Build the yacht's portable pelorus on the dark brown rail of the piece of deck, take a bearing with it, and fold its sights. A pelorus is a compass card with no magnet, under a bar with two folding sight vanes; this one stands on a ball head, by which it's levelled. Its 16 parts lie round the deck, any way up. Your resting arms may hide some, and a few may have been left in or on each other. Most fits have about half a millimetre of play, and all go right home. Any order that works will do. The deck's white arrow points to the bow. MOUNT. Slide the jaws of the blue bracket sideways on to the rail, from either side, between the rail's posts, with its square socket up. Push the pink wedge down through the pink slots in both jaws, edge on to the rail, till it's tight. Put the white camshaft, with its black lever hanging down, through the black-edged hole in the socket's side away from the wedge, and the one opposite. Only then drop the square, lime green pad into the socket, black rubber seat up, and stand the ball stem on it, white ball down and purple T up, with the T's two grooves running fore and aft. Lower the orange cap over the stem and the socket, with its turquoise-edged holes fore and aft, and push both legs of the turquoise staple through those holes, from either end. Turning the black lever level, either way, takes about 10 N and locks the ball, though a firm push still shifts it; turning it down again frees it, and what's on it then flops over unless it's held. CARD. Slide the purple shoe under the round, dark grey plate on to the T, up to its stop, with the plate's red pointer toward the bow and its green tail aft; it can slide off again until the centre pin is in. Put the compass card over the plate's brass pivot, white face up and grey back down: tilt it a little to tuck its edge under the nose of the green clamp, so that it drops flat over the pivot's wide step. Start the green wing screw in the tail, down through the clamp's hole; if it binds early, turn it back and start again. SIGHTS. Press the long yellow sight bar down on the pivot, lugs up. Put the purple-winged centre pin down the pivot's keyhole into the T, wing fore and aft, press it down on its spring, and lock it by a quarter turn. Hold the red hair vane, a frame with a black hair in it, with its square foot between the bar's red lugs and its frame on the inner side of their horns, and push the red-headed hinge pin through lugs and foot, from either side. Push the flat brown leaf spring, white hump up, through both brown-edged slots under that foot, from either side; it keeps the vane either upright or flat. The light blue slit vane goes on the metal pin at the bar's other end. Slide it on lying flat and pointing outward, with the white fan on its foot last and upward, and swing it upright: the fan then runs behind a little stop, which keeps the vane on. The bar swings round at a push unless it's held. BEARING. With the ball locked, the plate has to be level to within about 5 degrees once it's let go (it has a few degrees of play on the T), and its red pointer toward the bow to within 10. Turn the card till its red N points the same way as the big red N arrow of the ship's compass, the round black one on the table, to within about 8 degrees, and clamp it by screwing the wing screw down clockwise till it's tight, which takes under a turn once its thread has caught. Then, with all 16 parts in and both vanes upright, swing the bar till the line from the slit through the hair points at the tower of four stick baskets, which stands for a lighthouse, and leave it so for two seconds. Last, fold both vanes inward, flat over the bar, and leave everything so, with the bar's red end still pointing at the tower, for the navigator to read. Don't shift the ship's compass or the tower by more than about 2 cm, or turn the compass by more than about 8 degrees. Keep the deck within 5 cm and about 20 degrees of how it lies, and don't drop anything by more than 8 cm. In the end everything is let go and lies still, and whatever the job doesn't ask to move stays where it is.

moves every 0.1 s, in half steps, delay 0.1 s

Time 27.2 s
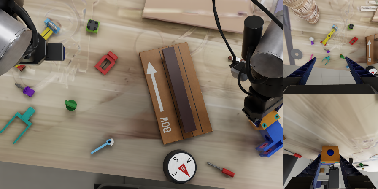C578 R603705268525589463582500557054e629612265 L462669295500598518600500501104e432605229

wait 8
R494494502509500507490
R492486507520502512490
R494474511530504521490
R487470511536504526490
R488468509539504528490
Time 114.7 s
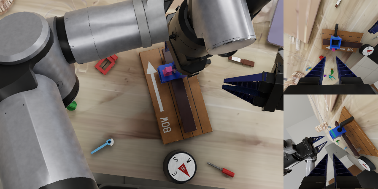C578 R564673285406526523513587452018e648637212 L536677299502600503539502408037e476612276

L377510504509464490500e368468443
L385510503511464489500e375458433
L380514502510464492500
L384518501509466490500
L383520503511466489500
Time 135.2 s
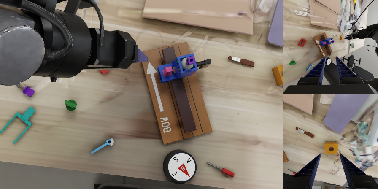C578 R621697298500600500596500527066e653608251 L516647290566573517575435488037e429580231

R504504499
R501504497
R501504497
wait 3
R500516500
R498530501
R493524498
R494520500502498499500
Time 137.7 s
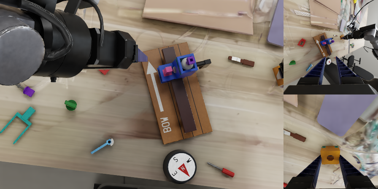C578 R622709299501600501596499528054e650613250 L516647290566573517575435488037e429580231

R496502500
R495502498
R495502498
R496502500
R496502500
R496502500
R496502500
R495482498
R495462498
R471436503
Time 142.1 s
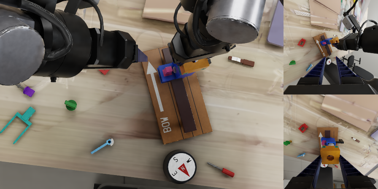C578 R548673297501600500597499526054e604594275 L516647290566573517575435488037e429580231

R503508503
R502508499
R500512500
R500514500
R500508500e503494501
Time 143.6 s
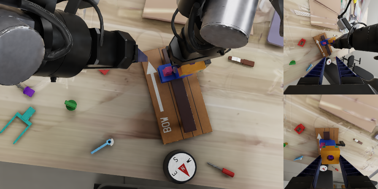C578 R548680297501600501597498526054e603596275 L516647290566573517575435488037e429580231

R503510501
R500500500
R500500500
R500498500
hold
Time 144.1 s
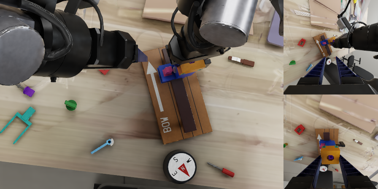C578 R548680298501600501597498525054e603596275 L516647290566573517575435488037e429580231

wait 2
R502500499
R504500499
R504500500
R507500502
R505502502
R504504500
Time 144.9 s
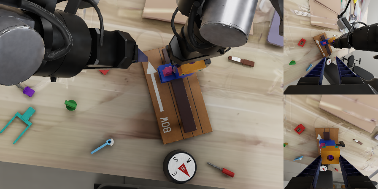C578 R548680297501600501597498526054e603596275 L516647290566573517575435488037e429580231

R503508501
R502512499
R503512497
R500500500
hold
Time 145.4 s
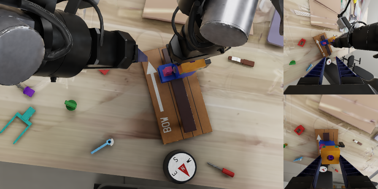C578 R548680298501600501597498526054e603596275 L516647290566573517575435488037e429580231

hold
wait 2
R502498499
R503494501
R503494501
R501494504
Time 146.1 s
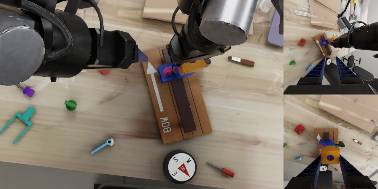C578 R548680298502600500597498526054e603596275 L516647290566573517575435488037e429580231

R503496503
R504496505
R504498505
R502498506
R501498504
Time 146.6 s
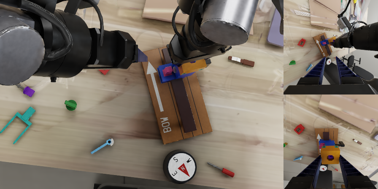C578 R549679298502600500597498526054e603596275 L516647290566573517575435488037e429580231

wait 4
R500502500
R500504500
R500506500
R500508500
R499510498
R500512494
R498512494
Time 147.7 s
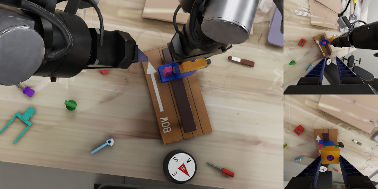C578 R549680299501600501597498525054e603596275 L516647290566573517575435488037e429580231

R497512493
R495510493
R498510494
R496512495
R498516494
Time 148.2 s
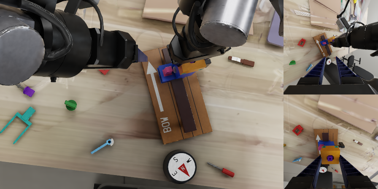C578 R549682298501600501597498525054e603597274 L516647290566573517575435488037e429580231

R500500500
hold
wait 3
R497498497
R497494497
R497494497
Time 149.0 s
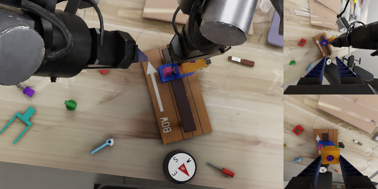C578 R549681299502600501597498525054e603597274 L516647290566573517575435488037e429580231

R497496497
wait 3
R497502497
R498506494
R498508494
R497508497
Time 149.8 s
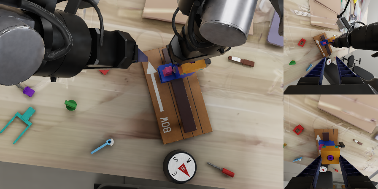C578 R549681298502600501597498525054e603597274 L516647290566573517575435488037e429580231

R497508497
R499510496
R501514497
R499514498
R500500500
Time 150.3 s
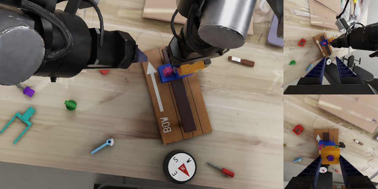C578 R548682298502600501597498525054e603597274 L516647290566573517575435488037e429580231

hold
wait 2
R501498502
R501494502
R501494502
R501496502
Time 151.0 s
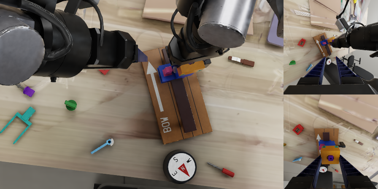C578 R548682298502600500597498526054e602597274 L516647290566573517575435488037e429580231

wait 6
R502502499
R502504499
R502506499
R501508497
R501512497
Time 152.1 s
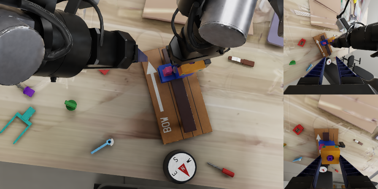C578 R549682298501600500597498525054e603597274 L516647290566573517575435488037e429580231

R502514499
R501514497
R500500500
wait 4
R498498501
R498494501
R498494501
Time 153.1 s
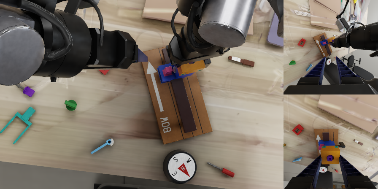C578 R549682298502600501597498525054e603597274 L516647290566573517575435488037e429580231

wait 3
R499502498
R499504498
R501506497
R501506497
R501508497
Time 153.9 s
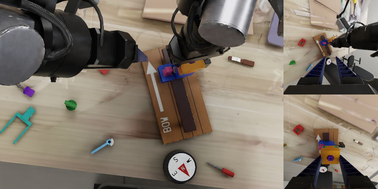C578 R548682298502600500597498525054e603597274 L516647290566573517575435488037e429580231

R502508499
R502512499
R500514500
R502516499
R502514499
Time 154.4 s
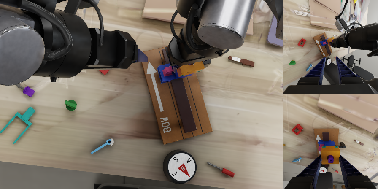C578 R549684298501600500597499525054e602598274 L516647290566573517575435488037e429580231

R502516499
R500512500
R500510500
R500508500
R502508499
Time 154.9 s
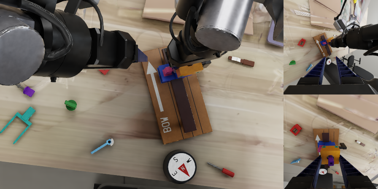C578 R549686298501600500597499525054e602599274 L516647290566573517575435488037e429580231

R502506499e499492503
R500506500e497492503
R503504501
R503504501
R503504501
